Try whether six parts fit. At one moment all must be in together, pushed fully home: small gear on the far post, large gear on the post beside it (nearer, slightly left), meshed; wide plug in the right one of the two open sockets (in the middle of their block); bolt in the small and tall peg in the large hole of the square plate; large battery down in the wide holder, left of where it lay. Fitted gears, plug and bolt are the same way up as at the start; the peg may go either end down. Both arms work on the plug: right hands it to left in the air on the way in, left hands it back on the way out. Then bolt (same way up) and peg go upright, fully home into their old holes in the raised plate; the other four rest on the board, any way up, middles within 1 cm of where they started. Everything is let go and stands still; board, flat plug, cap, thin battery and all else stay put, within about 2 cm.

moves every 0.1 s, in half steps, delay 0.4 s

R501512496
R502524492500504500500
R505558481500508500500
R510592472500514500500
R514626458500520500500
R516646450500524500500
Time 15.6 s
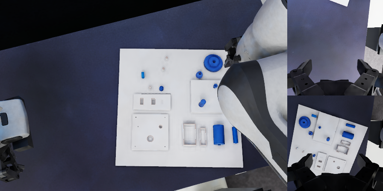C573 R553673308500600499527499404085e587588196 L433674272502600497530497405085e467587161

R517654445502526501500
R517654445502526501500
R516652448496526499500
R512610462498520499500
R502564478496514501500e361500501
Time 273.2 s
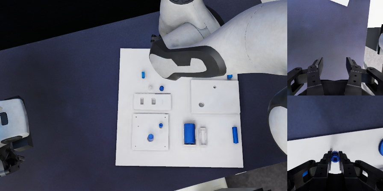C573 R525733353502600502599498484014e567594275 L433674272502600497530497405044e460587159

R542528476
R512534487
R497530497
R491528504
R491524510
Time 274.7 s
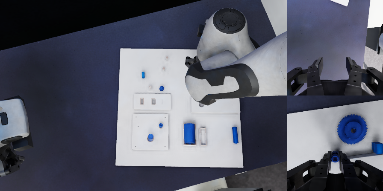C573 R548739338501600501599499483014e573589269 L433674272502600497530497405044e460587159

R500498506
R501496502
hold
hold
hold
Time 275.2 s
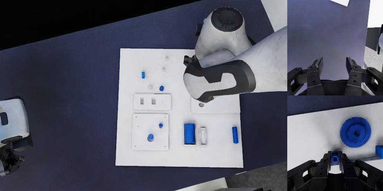C573 R547741340500600500599500483014e573591271 L433674272502600497530497405044e460587159

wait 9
R501502498
R500504500
R500504500
R500504500
R500502500500500500526
R500500500500500500526
R500500500500500500526
R500500500500500500516
hold
hold
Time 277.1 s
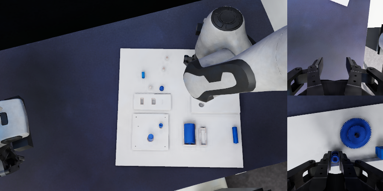C573 R547741340500600500599500483019e573591272 L433674272502600497530497405044e460587159

R500490500
R500478500
R489460487500508500500
R479444469500518500500
R452444431500544500500
R429450394500568500500
R413462362501584498500
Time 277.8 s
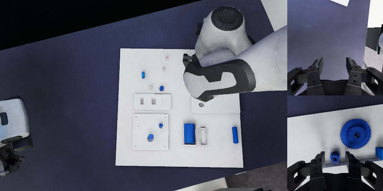C573 R547740341500600500599500483040e572590271 L433674272502600497530497405044e460587159

R405468346501592498500
R406472344501596498500
R411472349502596499500
R421474364504594499500
R430478377504590499500
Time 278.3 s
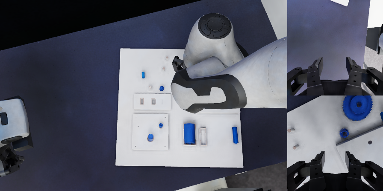C573 R533734326500600499584499446040e569586260 L433674272502600497530497405044e460587159

R452496408506568500500
R470516436506546500500
R491530464504528501500
R504540485504516501500
R506544493502508501500
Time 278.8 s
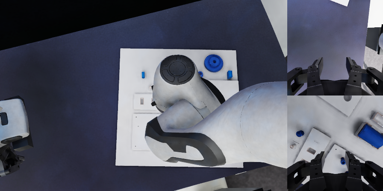C573 R516732303500600498547498412040e564582248 L433674272502600497530497405044e460587159

R503546497
R499538496
R497528495
R495518496
R492512500
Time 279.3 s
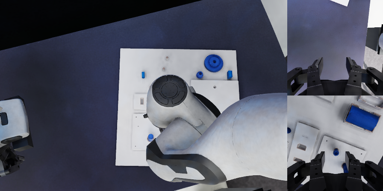C573 R514735297501600501533500406040e563583248 L433674272502600497530497405044e460587159

R494508500
R494508500
R494508500
R496508499
R496506499
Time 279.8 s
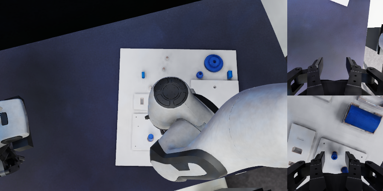C573 R515738297500600500533500406040e562584252 L433674272502600497530497405044e460587159

R498504499
hold
hold
hold
hold
